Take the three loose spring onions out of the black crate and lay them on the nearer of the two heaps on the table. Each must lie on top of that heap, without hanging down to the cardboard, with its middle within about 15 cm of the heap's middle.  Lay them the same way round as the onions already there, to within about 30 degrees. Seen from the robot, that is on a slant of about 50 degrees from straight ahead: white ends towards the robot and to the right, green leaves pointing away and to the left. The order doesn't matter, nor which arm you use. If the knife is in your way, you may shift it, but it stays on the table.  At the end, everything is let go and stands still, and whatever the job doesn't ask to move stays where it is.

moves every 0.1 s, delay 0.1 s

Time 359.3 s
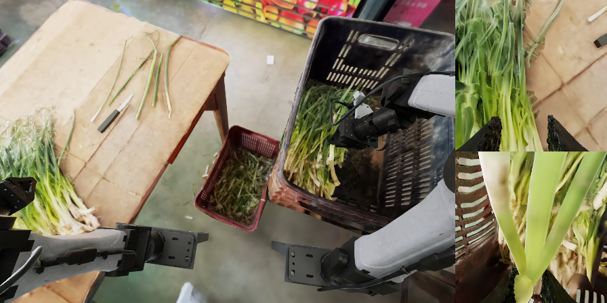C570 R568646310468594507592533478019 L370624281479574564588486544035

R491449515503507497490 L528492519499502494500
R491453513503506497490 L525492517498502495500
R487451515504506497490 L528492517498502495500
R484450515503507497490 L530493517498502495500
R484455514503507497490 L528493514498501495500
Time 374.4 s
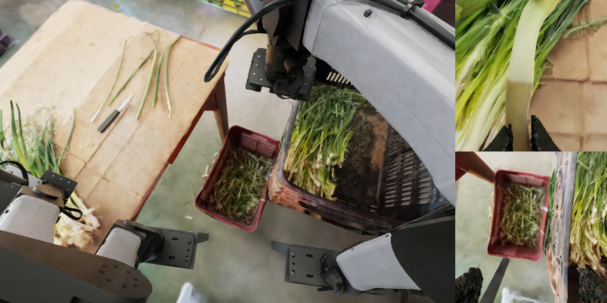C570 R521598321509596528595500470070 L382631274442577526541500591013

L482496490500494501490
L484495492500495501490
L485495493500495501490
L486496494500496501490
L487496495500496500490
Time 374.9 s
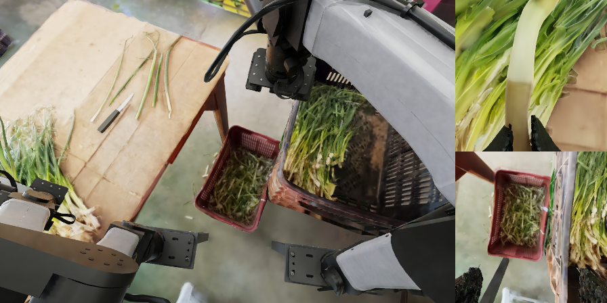C570 R521598321509596528595500470070 L377631270440577521533500594013

L488496494500496500490
L488496495500496501490
L488497494500496501490
L490497497
L492497498
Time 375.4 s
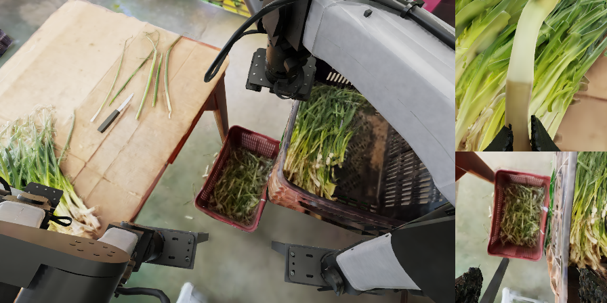C570 R521598321509596528595500470070 L375632267439577518529500596013

L493496500
L493496500
L493496500
L493496501
L495497500
L498499499
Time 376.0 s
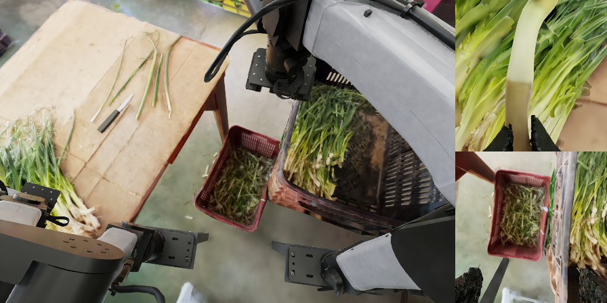C570 R521598321509596528595500470070 L373631267439577518529500596013

hold
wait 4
L500511500
L501521500
L501528499
L503531499
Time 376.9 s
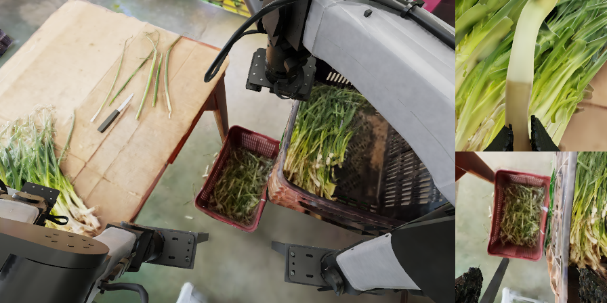C570 R521598321509596528595500470070 L372634267439577518529500596013

L504529498
L503524498
L502513499
L502506499
L503503498
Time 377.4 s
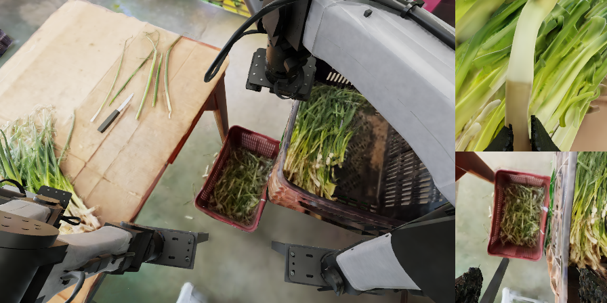C570 R521598321509596528595500470070 L372642268439577518528499596013

L506505497
L508507497499500499525
L509508497499500498525
L508507497499500498520
L506506497
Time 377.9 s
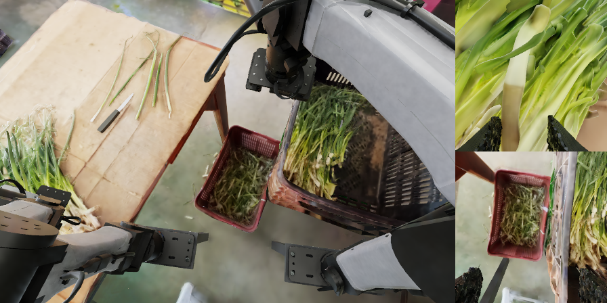C570 R521598321509596528595500470070 L372642268438576519528499596036

L504504498
L502502499
L501486499
L501470499
L498448500500500500510
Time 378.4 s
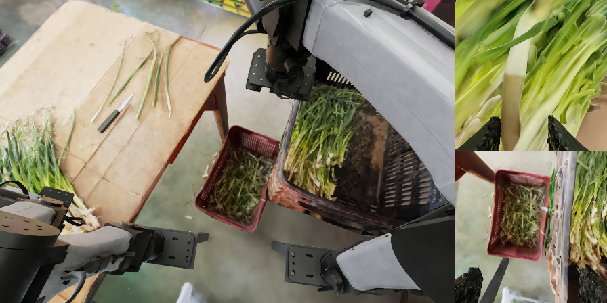C570 R521598321509596528595500470070 L373642267439577518528499596036

L493432502500500501510
L492429502500500500521
L497434501499500497516
L503449499498500494518
L505458499498500494510
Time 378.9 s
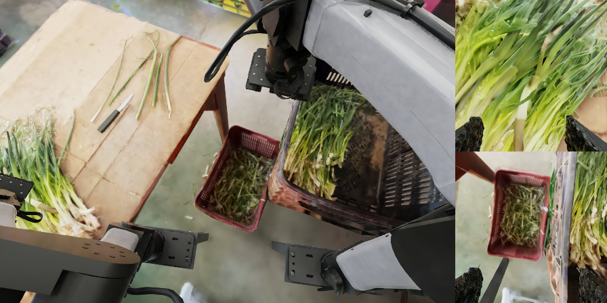C570 R521598321509596528595500470070 L366614269432570520528500596063

L508476498498500494505
L509488498499500495500
L509494498499500496500
L507493499
L504490500
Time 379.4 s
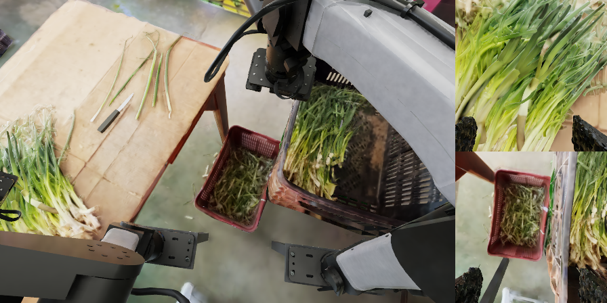C570 R521598321509596528595500470070 L367609268435574519528500596070

L503489500
L501489501
L500492501
L500496501
hold
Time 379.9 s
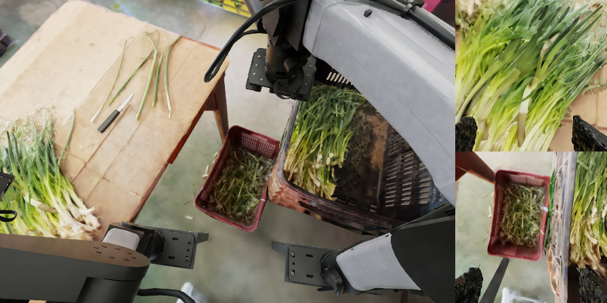C570 R521598321509596528595500470070 L368606268435574519528500596070

hold
hold
hold
hold
hold
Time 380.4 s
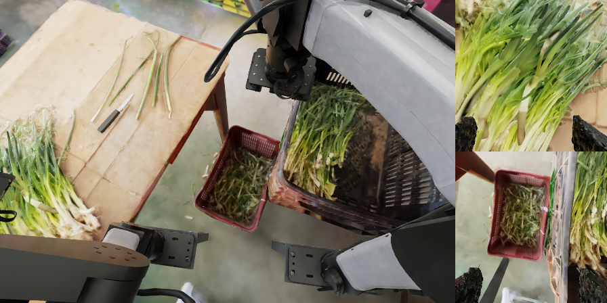C570 R521598321509596528595500470070 L368606268435574519528500596070

hold
hold
hold
hold
hold
